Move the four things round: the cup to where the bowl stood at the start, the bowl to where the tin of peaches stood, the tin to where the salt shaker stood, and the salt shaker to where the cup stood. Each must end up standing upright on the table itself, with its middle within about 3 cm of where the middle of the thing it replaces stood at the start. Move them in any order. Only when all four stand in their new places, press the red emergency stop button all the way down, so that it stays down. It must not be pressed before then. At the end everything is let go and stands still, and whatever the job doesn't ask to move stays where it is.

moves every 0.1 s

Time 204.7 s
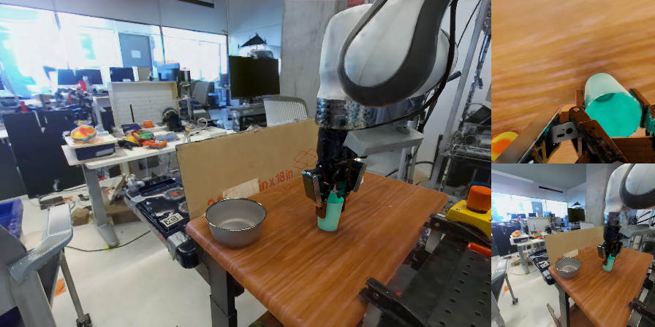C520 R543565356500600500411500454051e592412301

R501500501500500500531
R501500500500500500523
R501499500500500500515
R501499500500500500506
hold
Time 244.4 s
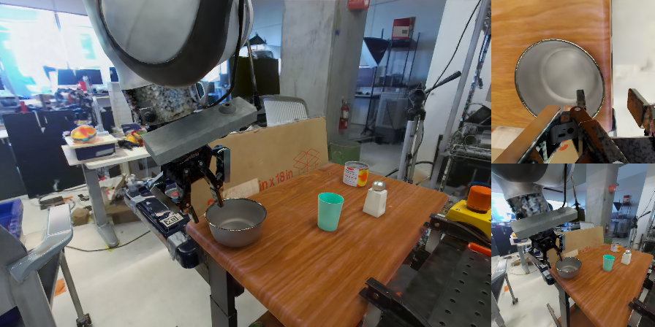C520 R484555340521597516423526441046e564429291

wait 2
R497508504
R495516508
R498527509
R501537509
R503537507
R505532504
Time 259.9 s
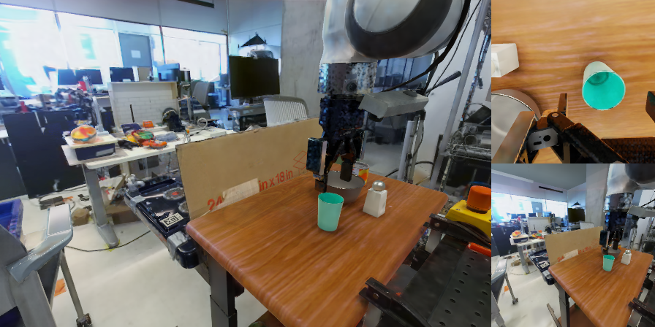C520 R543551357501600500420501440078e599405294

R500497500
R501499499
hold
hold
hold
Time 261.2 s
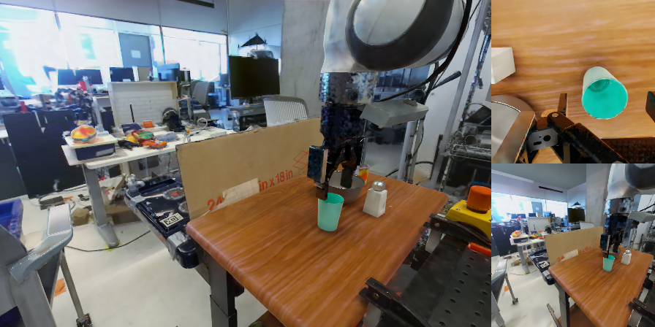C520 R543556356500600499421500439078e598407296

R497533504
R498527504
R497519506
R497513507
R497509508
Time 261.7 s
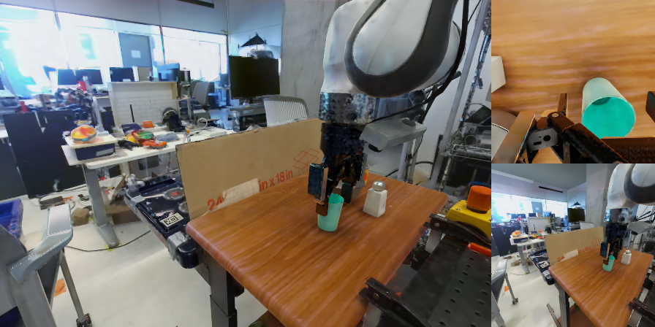C520 R544562354500600498421499439078e595410300

R497507508
R497507508
R497507508
R497507507501501500460
R498506506501500500460
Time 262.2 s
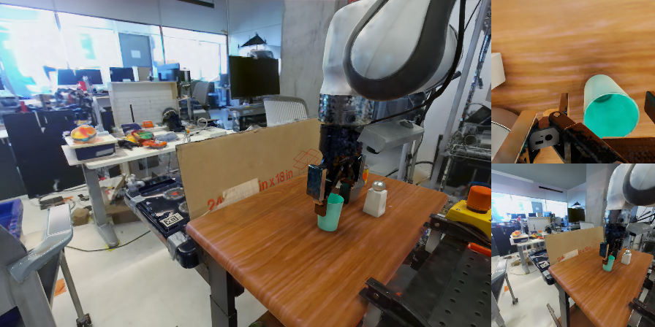C520 R543563356500600499420499439071e594411301

R498504503501500499460
R499502501501500499460
R499500500500501500460
R499499499500501500460
R500499498500501500460
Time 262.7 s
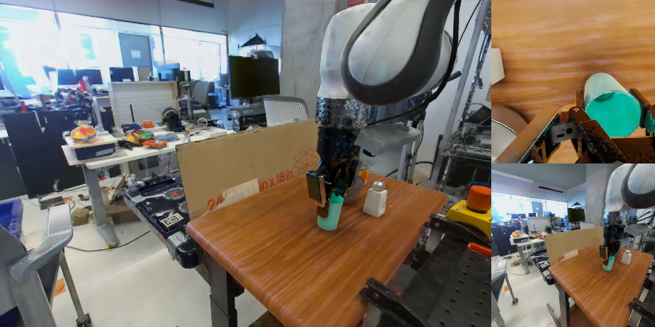C520 R543564357500600500421500439048e593412302

R500499498500501500460
hold
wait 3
R501493499
R501486499
R495478499
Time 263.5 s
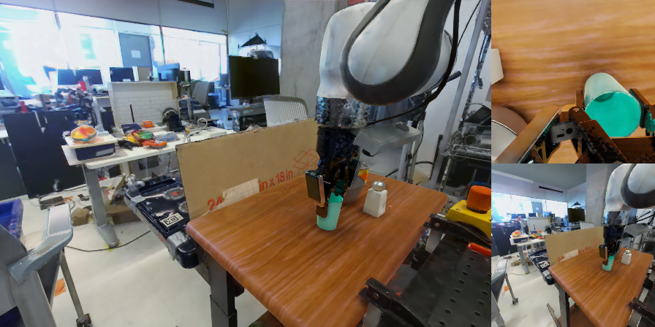C520 R542564357500600500420500440048e593411301

R490471498
R492475496
R495481495
R499488494
R501493495
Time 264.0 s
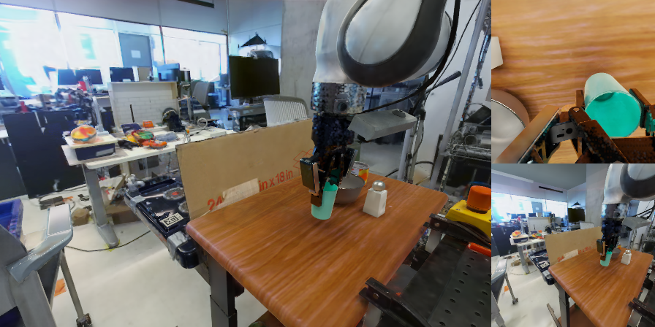C520 R539558357499600502420500440048e595409298

R502495495
R502495495
R501494496
R500495497
R499496498
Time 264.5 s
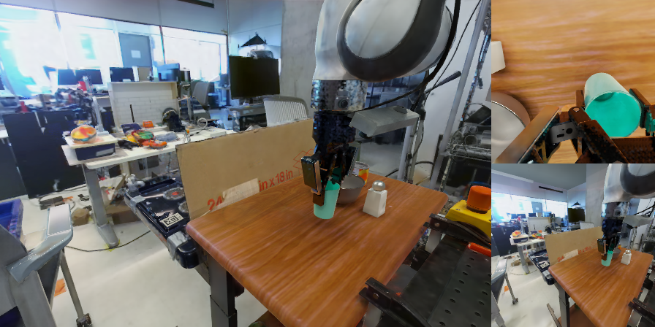C520 R540557356500600501420501439048e595408298

hold
hold
hold
hold
hold
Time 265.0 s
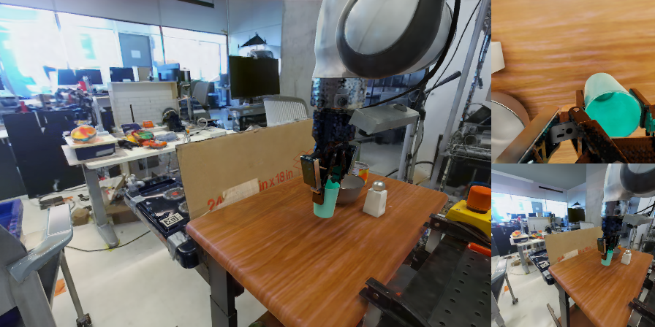C520 R540557356500600500420500440048e596408297

hold
hold
hold
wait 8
R486497499
R472492498
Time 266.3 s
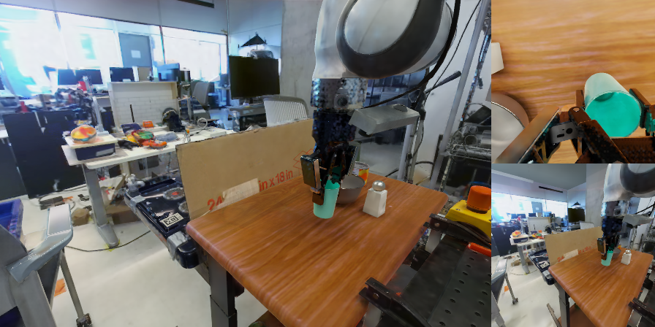C520 R539556355500600500420500440048e595408297

R458491497
R450493497
R446496496
R457500498
R458503500
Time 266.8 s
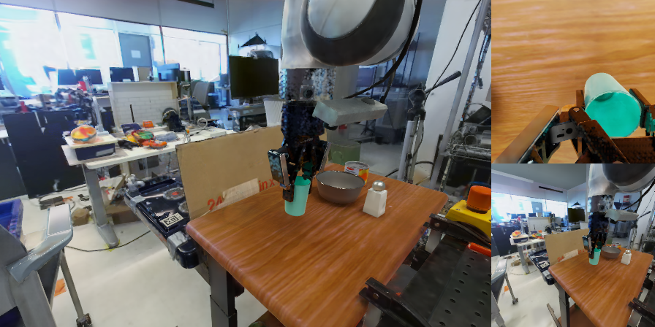C520 R523553352499600500422499438048e591410297

R457504501
R452504501
R459503501
R457506501
R458509501
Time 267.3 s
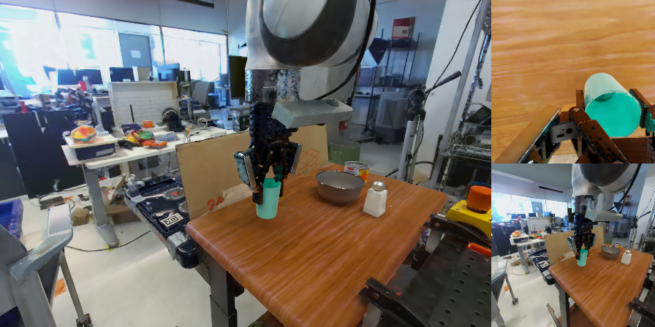C520 R509554351498600499421498438048e585414298

R459510502
R467510502
R474514503
R480516504501502498490
R484516505502502498490
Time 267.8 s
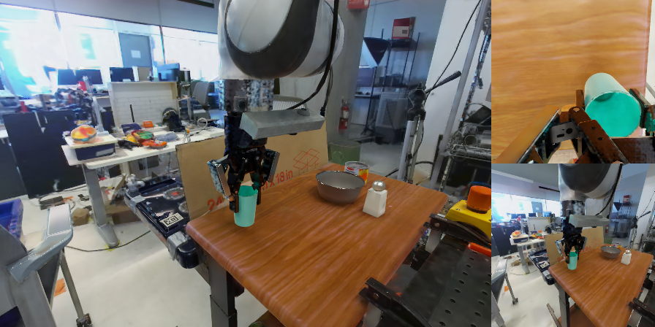C520 R499558349498600498421498439048e579420300

R486515505502501498490
R487513504502501498490
R489509505502501498490
R491509505503501498490
R494509505503502498490
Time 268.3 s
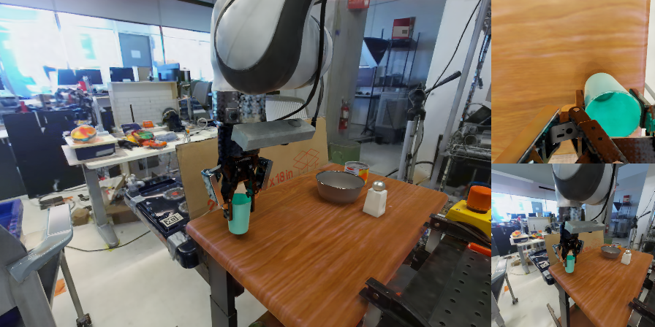C520 R497561349499600497421497439048e576423301

R495510504503502498490
R496511505503501498490
R495508506503501498490
R495506506503501499490
R495504506504501499490
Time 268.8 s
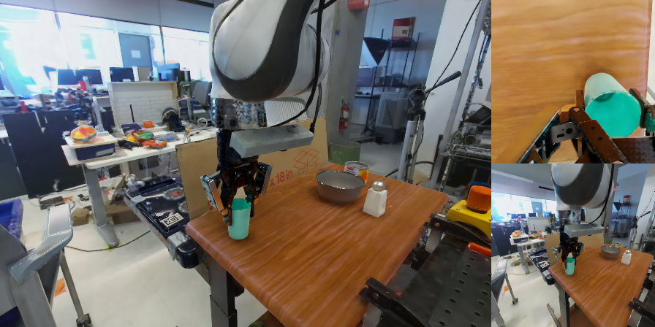C520 R497564349499600497421497439048e575425302

R496502506504501499490
R496502506504501499490
R496502506504501499490
R496502506503501499530
R497502505502501499530
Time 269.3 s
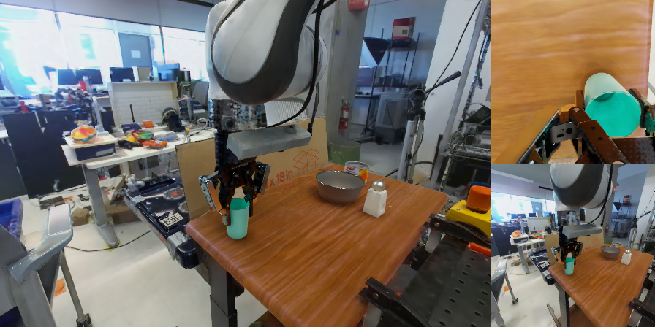C520 R496564350500600499420499439051e574425302

R498502504502500500530
R500501502501500500523
R500501501500500500514
R501500500500500500506
hold
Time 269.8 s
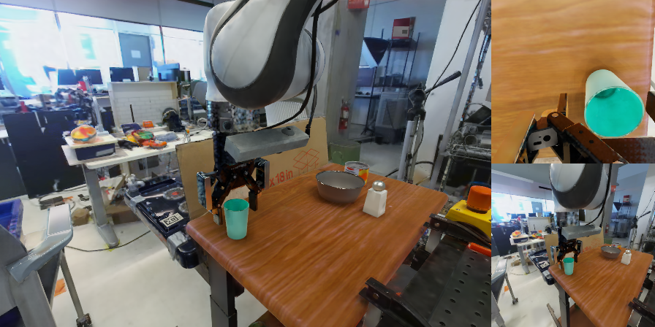C520 R496565351500600500420500440078e574425301

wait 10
R500488499
R500476499
R504454499
R508436498
R527429495498500499460
R544429492498500498460
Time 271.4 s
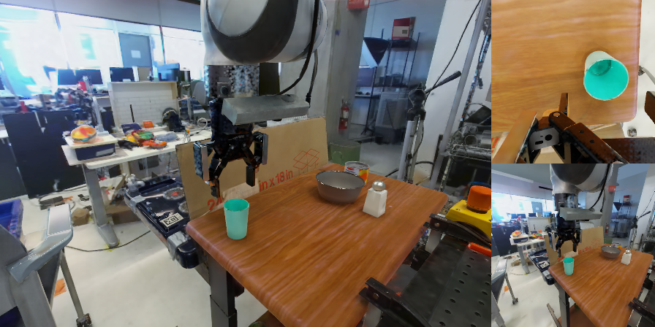C520 R495549353499600503420501440071e579419298

R558448490497500499460
R564467488496499499460
R565482486496498499460
R549491486496498499460
R545494487497498501462
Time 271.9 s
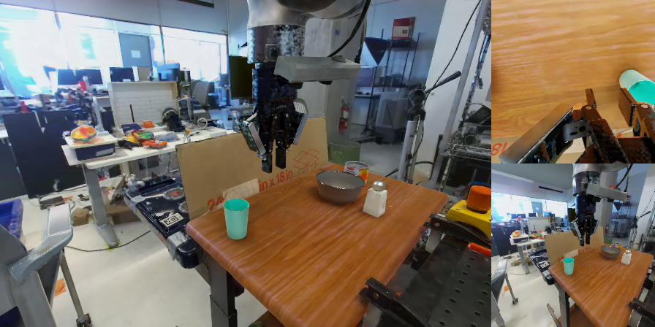C520 R514539353502600502419503441025e592408292

R544494489497498502471
R549495491498498502480
R541494493498498502490
R542493493498499502500
R543493493498499503500
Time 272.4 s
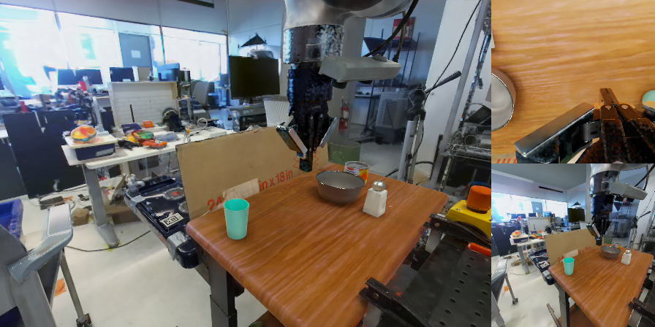C520 R529539353503600501420503441000e598403289

R548493493498498503500
R540493494499498503500
R541493494499498503500
R542493493499499503500
R547493493499499503500
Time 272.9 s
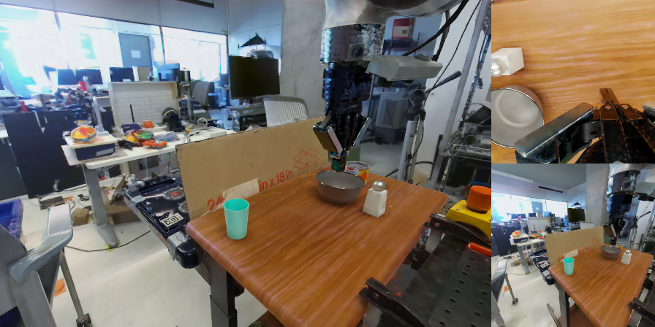C520 R544539353502600501420502441000e605400285

R538493494
R540493494499498503500
R541493494499498503500
R546493495499498503500
R538493495
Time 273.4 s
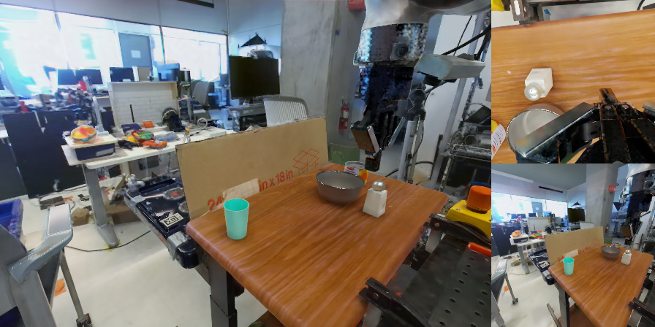C520 R560539353502600500420502440000e611398281

R539493495
R540493495
R545494495
R537494496
R538494496
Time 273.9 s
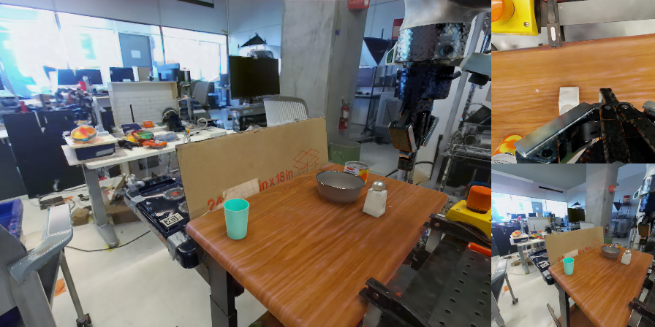C520 R574539353502600499420501440000e617396277

R540493496
R546494496
R538493497
R540493497
R541494497
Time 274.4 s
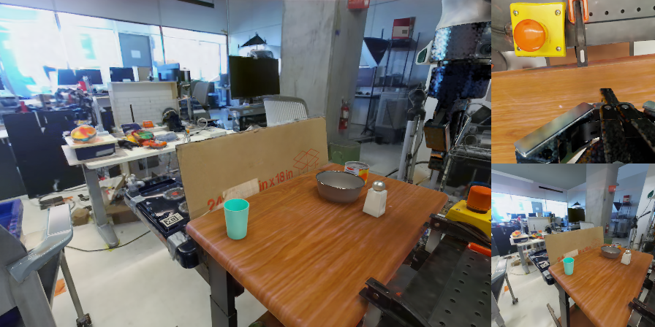C520 R589539353501600498419500441000e622395274

R547494498
R539494498
R537496498
R532497498502498501500
R531498498502498501500
